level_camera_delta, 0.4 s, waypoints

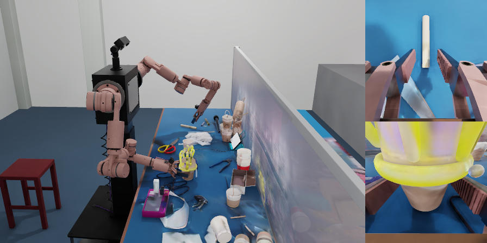R 33 833 1514, 97 22 -11, -11 -1 -99, 79. L 86 806 2224, -43 87 25, 49 0 87, 36. Camera 870, 0 34 94, 100 0 0

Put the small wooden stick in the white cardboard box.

R492498503501500500503 L499501500500500500502
